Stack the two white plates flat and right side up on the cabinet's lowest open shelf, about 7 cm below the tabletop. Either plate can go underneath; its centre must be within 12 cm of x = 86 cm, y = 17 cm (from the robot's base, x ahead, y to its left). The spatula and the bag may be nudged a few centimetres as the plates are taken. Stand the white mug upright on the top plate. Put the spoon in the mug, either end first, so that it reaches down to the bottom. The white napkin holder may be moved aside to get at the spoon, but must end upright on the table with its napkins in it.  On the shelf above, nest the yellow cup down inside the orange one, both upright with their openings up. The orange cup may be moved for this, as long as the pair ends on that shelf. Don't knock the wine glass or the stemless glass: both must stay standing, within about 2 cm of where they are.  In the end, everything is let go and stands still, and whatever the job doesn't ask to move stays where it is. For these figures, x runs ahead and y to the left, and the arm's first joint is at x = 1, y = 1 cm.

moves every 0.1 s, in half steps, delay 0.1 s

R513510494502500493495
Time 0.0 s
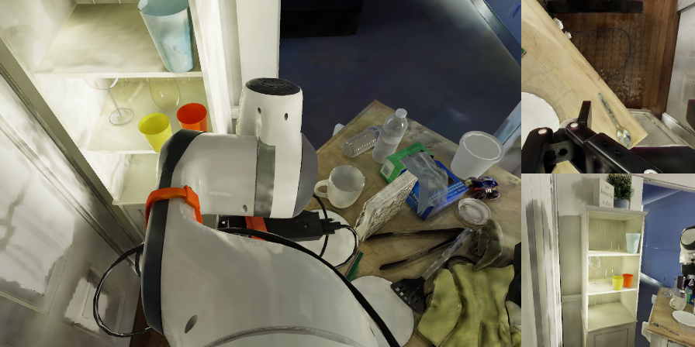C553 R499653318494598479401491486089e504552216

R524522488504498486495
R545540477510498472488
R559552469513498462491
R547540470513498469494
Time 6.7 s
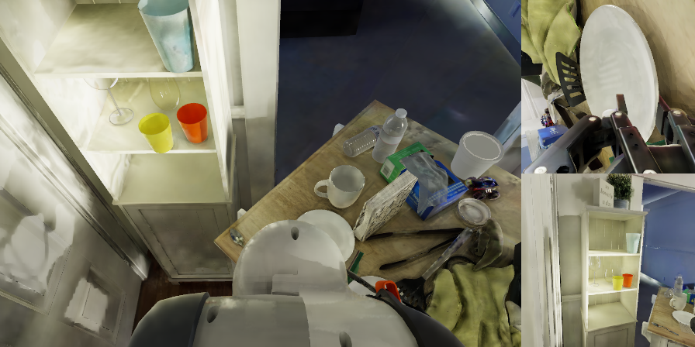C553 R555707302587548515453588492030e508561256

R496496495497500505470
R496496495497500505470
R498494494497500505473
R498494494497500505483
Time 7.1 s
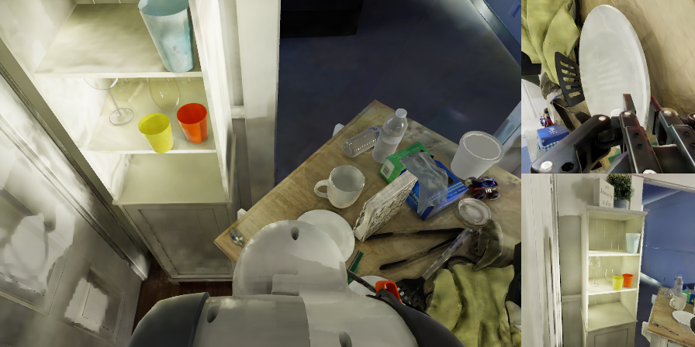C553 R555707302586548515452588492012e508561256

R501492496497500503493
R503488495498500501495
R503486497497500499495
R501488496499500498495
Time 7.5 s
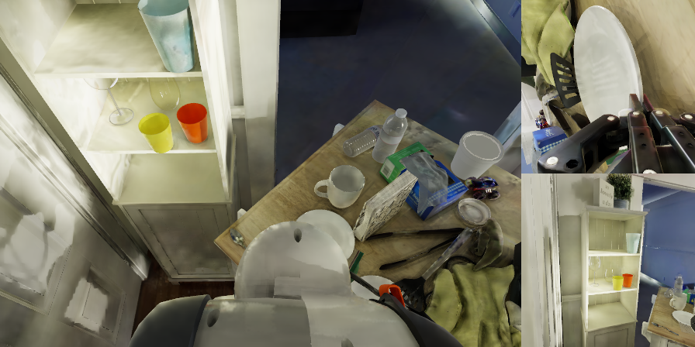C553 R555707302585550514450586492005e508561255

R499492496
R498496494
R497500497
hold
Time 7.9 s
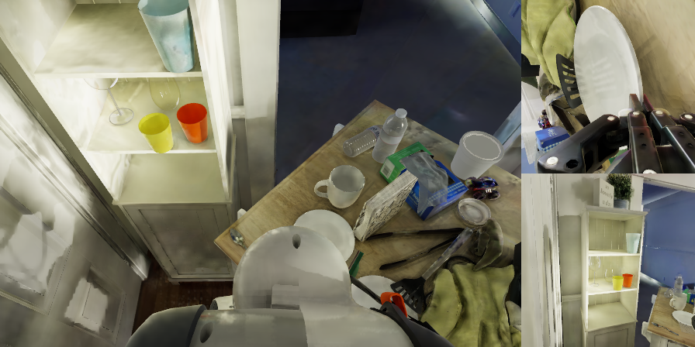C553 R556706301585550514451587492005e507560254

R497502503
R497502503
hold
hold
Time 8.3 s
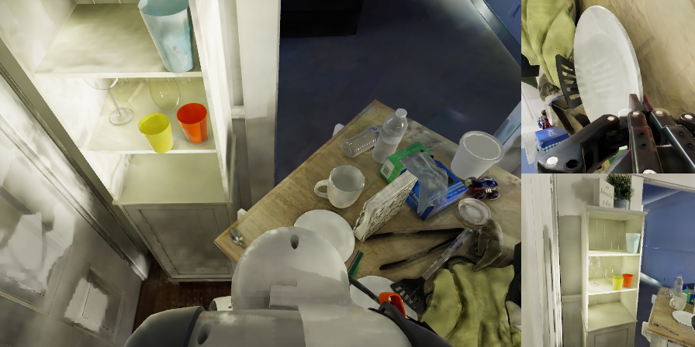C553 R555706301585550514451587492005e507560253

hold
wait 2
R483498499
R463496495
R446492494
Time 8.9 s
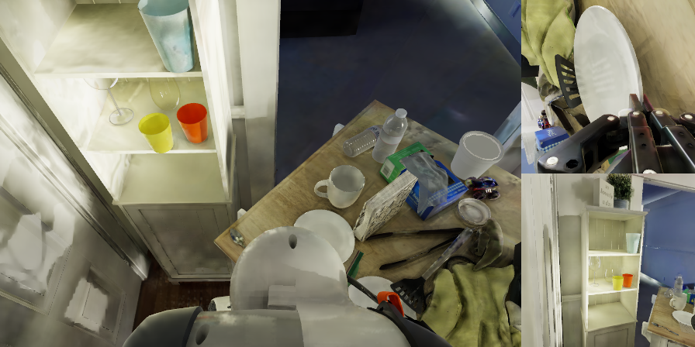C553 R554706301585550513450586492005e507560253

R432488492
R427462489
R427438487
R425430501501492496495
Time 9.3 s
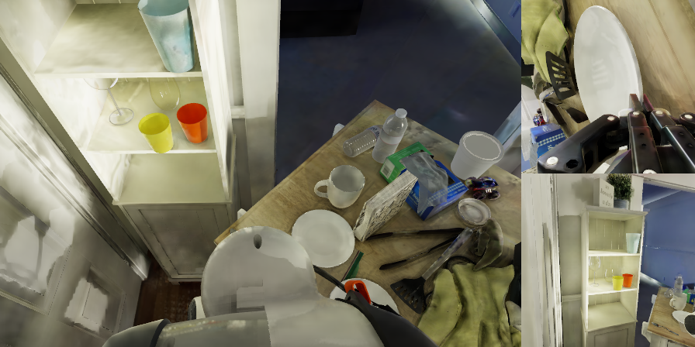C553 R544706300585552512449586492005e503559252

R423430516503484495495
R424436524503480495495
R424456530503478495495
R423470535501476496495
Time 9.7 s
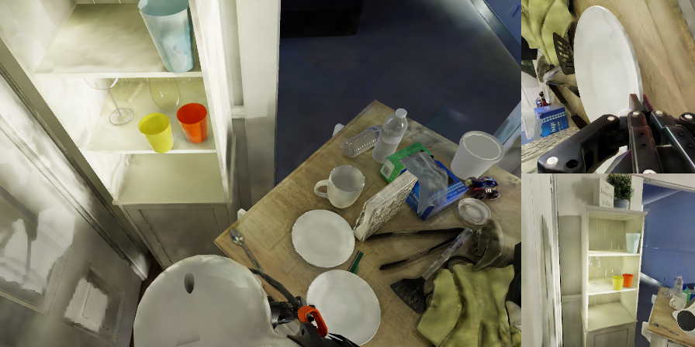C553 R531698303584552518450586489005e497556244

R420482540501476496495
R441488533501482496495
R437492539501482496495
R432496543499482496495
